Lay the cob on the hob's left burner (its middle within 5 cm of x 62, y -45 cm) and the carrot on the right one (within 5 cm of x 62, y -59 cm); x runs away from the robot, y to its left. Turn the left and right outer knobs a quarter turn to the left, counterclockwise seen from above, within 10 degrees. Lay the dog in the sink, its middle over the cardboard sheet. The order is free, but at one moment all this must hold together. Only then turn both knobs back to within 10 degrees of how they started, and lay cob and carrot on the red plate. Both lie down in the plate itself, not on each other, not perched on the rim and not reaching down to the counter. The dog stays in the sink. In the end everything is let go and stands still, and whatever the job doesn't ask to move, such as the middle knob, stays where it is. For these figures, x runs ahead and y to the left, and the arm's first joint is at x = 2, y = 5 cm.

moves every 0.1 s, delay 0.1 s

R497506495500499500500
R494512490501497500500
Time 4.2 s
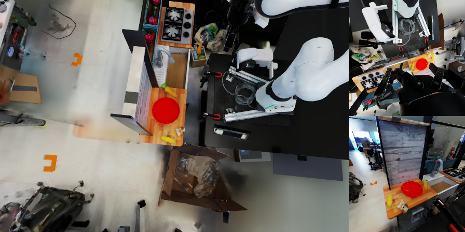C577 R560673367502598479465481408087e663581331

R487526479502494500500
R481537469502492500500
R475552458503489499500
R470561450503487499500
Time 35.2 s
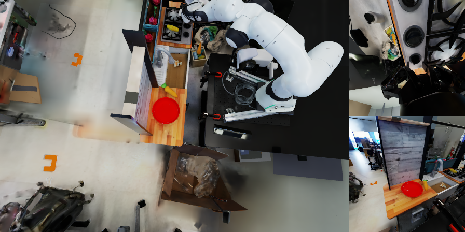C577 R531781507502594535403493525048e584672393

R497510501
R497510501
R498508501
R498505501
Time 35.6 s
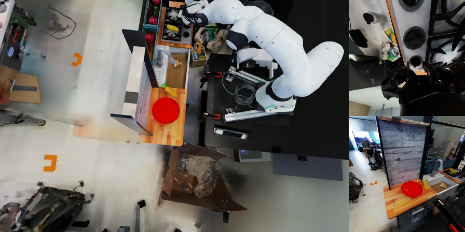C577 R531784507502594535403492525048e586675393

R498502501
R498500501
hold
hold
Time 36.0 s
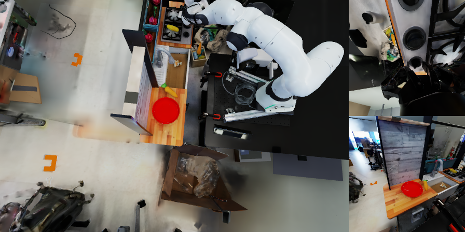C577 R530785507501594535403492525048e586677393

R500500500500501500460
R500501500500500500460
R500501500500500500460
R501501500500500500465
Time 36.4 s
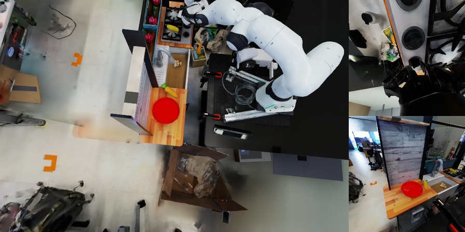C577 R530785507501594535404492525036e587677393

R501501500500500500465
R501501500500500500465
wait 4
R501501500500497499490
R501501500500494499490
R501501500500487498490
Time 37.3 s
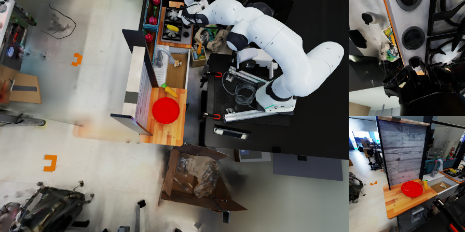C577 R530785507501594535404492525036e587677394

R501501500500481498490
R501501500501477497490
R501501500501475498490
R501501500502474498490
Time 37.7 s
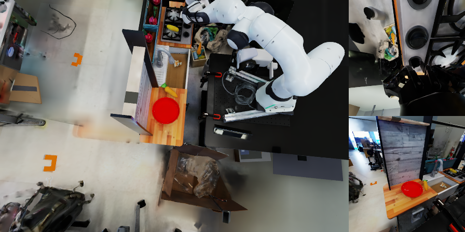C577 R530785507497594533401494508036e588676395

R502501500503474498490
R502501500504474498490
R502501500504474497490
R502501500504474497490
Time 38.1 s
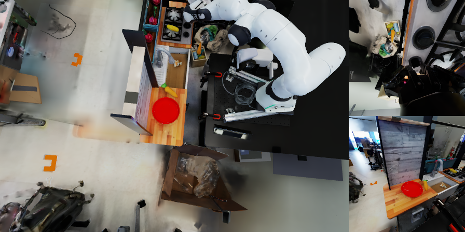C577 R530785507491595531401495486036e589674396

R502501500504473497490
R502501500505473497490
R503501500505473497490
R503501500505473497490
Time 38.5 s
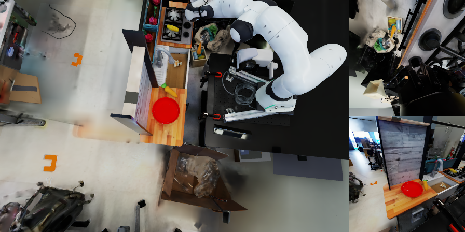C577 R530785507485595528407497463036e592673398

R503501500505473497490
R503501500506474497490
R503501500506474497490
R503501500506474497490
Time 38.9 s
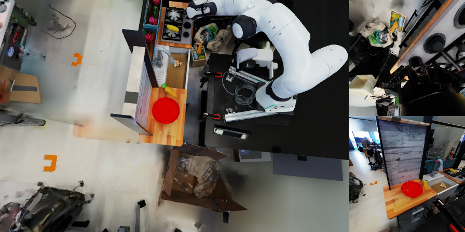C577 R529785507480595525418498443036e594672400

R504501500506473497490
R504501500506473497490
R504501500506473497490
R504501500506473496490
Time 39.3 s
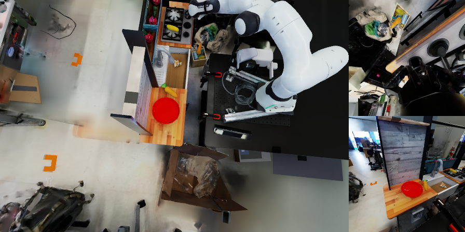C577 R529785507474594522433499426036e597672402

R504501500506473496490
R504501500506473496490
R504501500506473496490
R504501500505473496490
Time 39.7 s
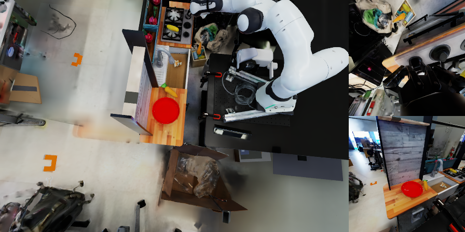C577 R529784507470593520452503413035e600673403

R504502500505473496490
R504502500504476496490
R504502500504480496490
R504502500503486496490
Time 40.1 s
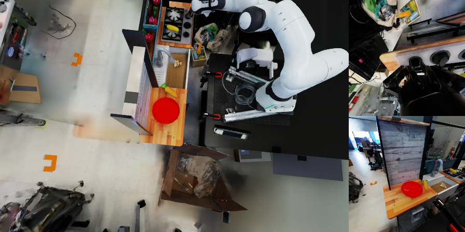C577 R529784507467593515470505405035e602674404

R504502500503490496490
R504502500503492496518
R504502500503493496518
R504502500503494497518
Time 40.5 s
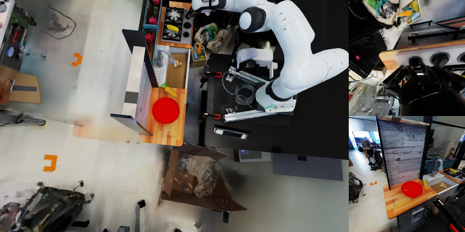C577 R530784507467593515474506404042e603675404

R502502498502495497511
R497503495501496498500
R495503494500497498500
R495502494
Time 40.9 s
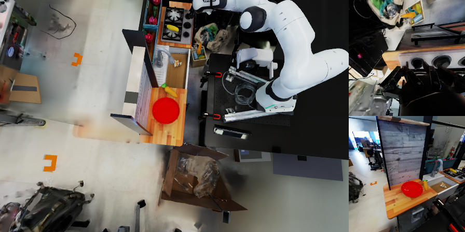C577 R531784508468594515478508403054e603675404

R496502496
R498500498
hold
hold
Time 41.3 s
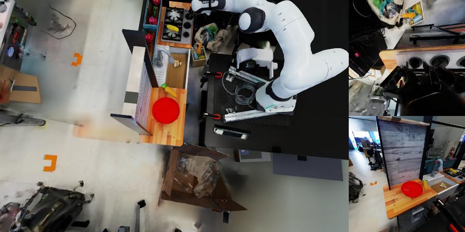C577 R530785507469594515480509402054e602675404

hold
hold
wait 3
R499488500
R499477500
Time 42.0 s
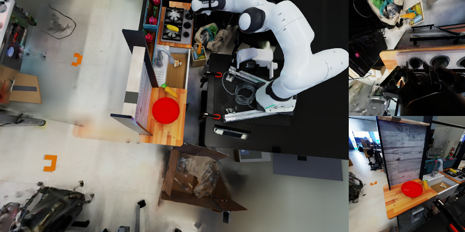C577 R530785507469594515479509403054e602673404

R498461496
R498449490
R498454474496508497500
R500464459493517494500
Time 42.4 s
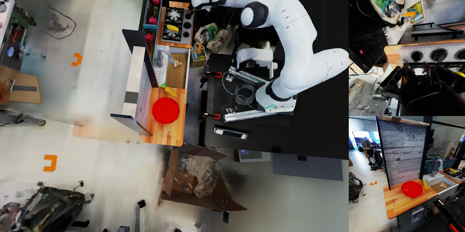C577 R528774508469594516477509403054e601664404

R500481436489527490500
R500493418486535487500
R500499408485539485500
R502499405484542483500
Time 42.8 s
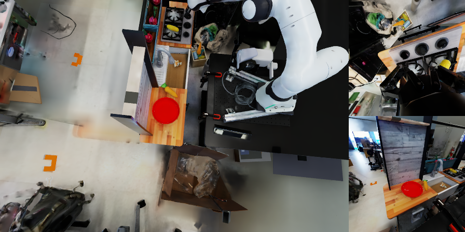C577 R524771491483598511449501414054e593649400

R506502418486536485500
R508506434489530488500
R511513458493519493500
R512519475496511496500
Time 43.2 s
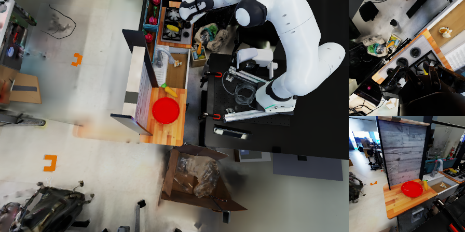C577 R523773470499600502425500434054e584642392

R511515487498505498500
R508510492
R503506494
R500504494
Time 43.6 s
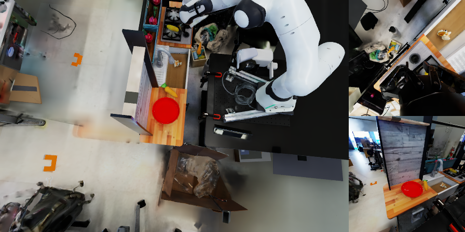C577 R526776468501600501422501438054e583642391

R499504494
R499504494
R499504494
R499503496
R499502498
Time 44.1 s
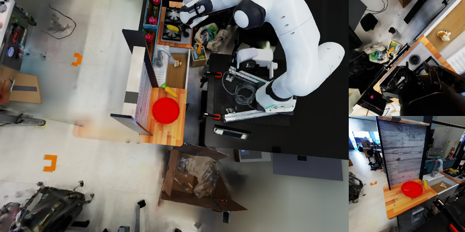C577 R526777467501600500422501438054e583642391

hold
hold
hold
hold
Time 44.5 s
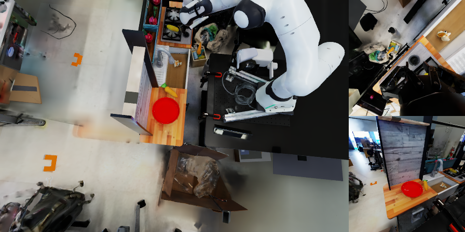C577 R526777467501600500422501438054e583642391

R499506500
R499512501
R499516501
R498516502
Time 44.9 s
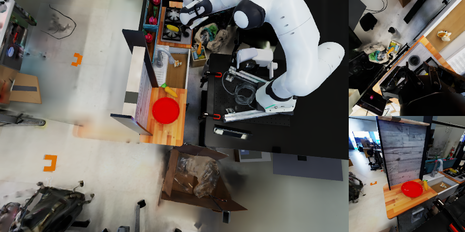C577 R527779466501600500422501438054e583643391

R497515503
R495513505
R494512506
R494513506
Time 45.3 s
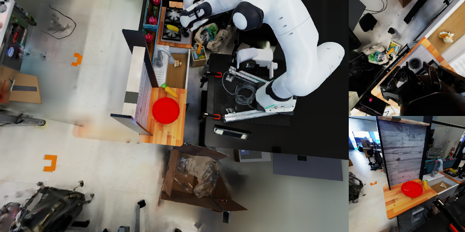C577 R527782466501600500422501438054e582645392

R494513506
R494511506
R494508506
R494505506
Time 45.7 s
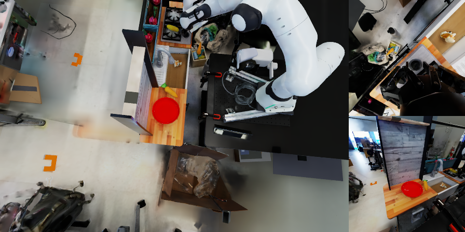C577 R527785465501600500422501438054e582647392

R494504506
R494503506
R494503506
R496503505
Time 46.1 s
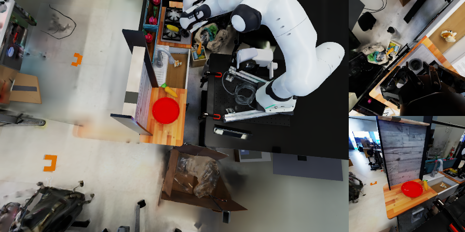C577 R527785466501600501422501438054e582648392

R497503503
R499502501
hold
R502499499
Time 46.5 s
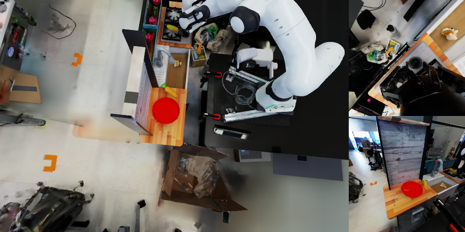C577 R526786467500600501422501438054e582650392

R502498499
R501498498
R500498498
R500499498
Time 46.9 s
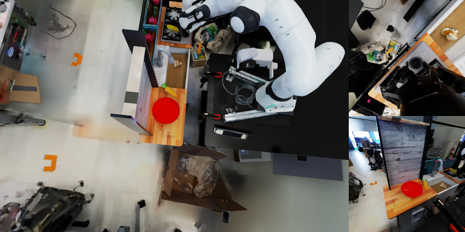C577 R526786467500600500422501438054e582650392

R500499498
R501498499
R501498499
R501498499
R501498499
R501498499
R501498499
R501498499
R501499499
R502499499
R502499499
R502500499
R502500499500500500460
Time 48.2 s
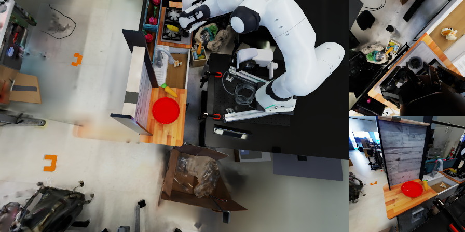C577 R525786467500600500422500438054e582650392

R502500499500500500460
R502500499500500500460
R501500500500500500460
R502500501500500500465
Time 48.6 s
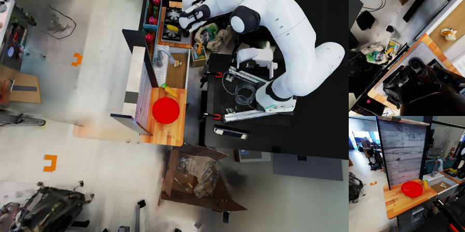C577 R526786467500600500422500438036e582650392

R502500500500500500465
R501500500500500500465
R501500500
R502500500
R501500500
R501500500
R501500500500491500490
R501500500500483500490
R501500501500466500490
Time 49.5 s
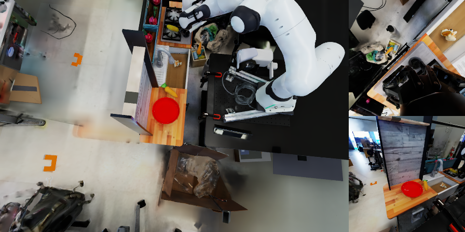C577 R526786467500600500425500434036e583649393

R501500501500452500490
R501500501500443500490
R501500501500439500490
R501500501500438500490
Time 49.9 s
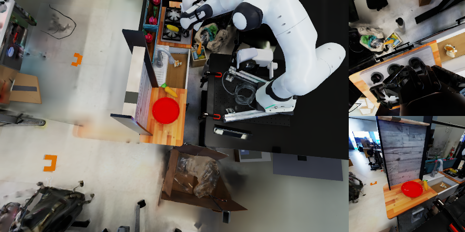C577 R526786467500600500468500405036e585649395

R501500501500437500490
R500500501500437500490
R500500501500437500490
R500500501500447500490
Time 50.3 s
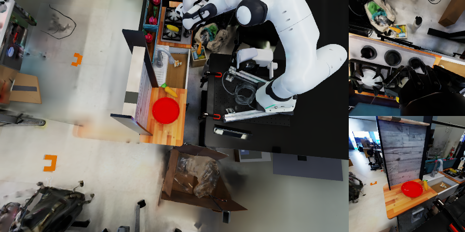C577 R526786467500600500531500405036e589649398

R500500500500457500490
R500500500500473500490
R499500500500485500490
R499500500500492500518
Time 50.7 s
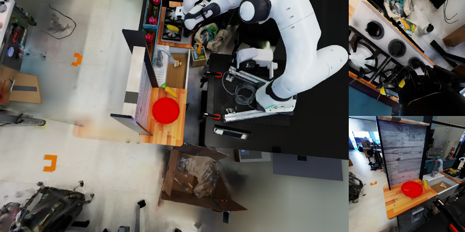C577 R526785467500600500561500421035e591649399

R499500500500496500518
R499500500500498500518
R499500501500498500511
R499500502
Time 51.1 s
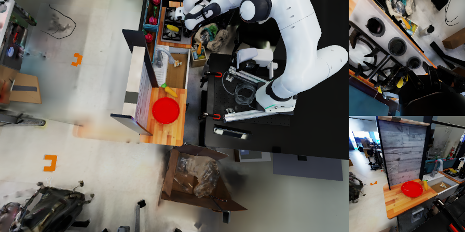C577 R526785467500600500564500423053e592649400

R500501502
R500501502
R499501502
R499501502
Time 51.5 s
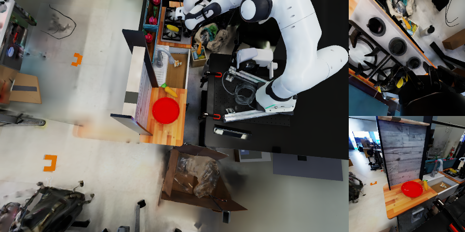C577 R526785467500600500564500424053e592649400

R499501502
R499501502
R499501502
R499501502
R499501502
R499501502
R499501502
R499502501
R499502501
R499502500
R499502500
R499502500
R499502500
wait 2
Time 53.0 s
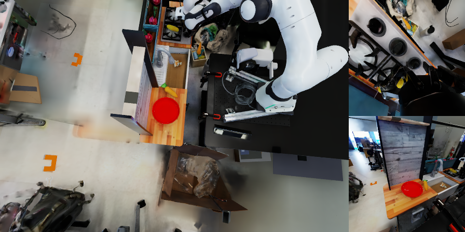C577 R526786467500600500564500423053e592649400

hold
hold
R499487500
R499474500
R500456492500502500500
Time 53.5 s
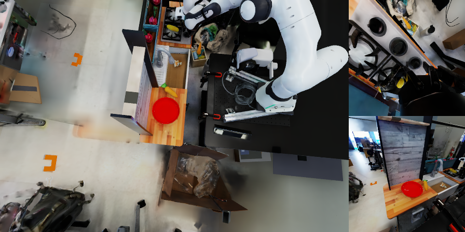C577 R525785468499600500564501424053e592647400

R503442483499504500500
R507447454499512503500
R511457428498521506500
R514470404498528509500
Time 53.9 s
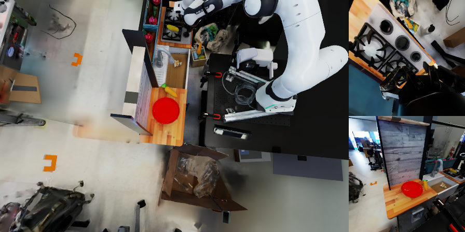C577 R521772463496600502559504420053e592637397

R518478390497531510500
R520481385498533510500
R521480386498535510500
R521479390499536509500
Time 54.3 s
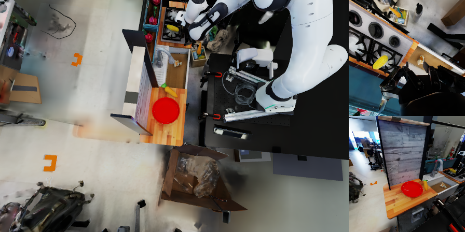C577 R519771433484599501534507406053e590623389

R521478395500536509500
R517479399501536509500
R514480402501536510500
R504484407501536510500
